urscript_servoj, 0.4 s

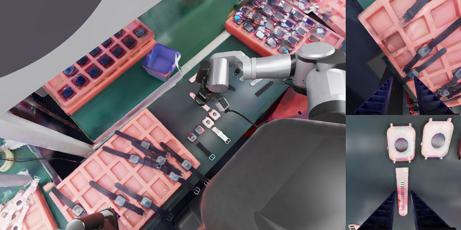R joints -36 -66 50 -98 -62 67 130, 339 -315 14, 0 0 -100, 0 100 0, 31. L joints -16 66 -12 -144 73 105 -32, 207 249 167, 0 0 -100, 87 -49 -1, 44. Camera 176 39 862, 24 -23 -94, -70 -71 0
servoj([-0.6331, -1.1508, 0.8751, -1.7158, -1.0852, 1.1673, 2.2691]) # right
rq_move(177) # right
servoj([-0.2815, 1.1486, -0.2130, -2.5047, 1.2686, 1.8355, -0.5596]) # left
rq_move(147) # left

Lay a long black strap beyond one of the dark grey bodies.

servoj([-0.6381, -1.1761, 0.8656, -1.7525, -1.0976, 1.1873, 2.2832]) # right
rq_move(173) # right
rq_move(148) # left
